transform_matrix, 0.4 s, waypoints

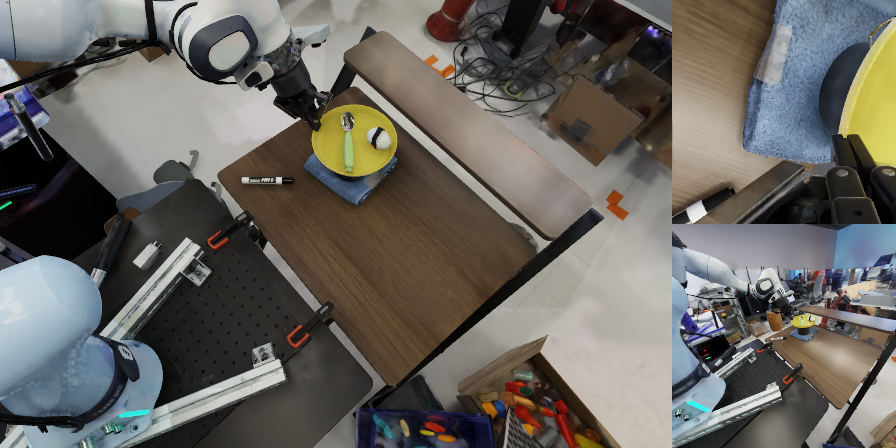R 579 195 103, 20 -31 -93, 45 -81 36, 3. Camera 245 -275 821, 27 33 -91, 77 -64 0
matrix: 0.869 0.453 0.198 0.579 0.494 -0.814 -0.305 0.195 0.023 0.363 -0.931 0.103; gripper: 0.003

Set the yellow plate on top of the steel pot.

matrix: 0.869 0.464 0.171 0.573 0.495 -0.815 -0.301 0.200 0.000 0.347 -0.938 0.083; gripper: 0.000
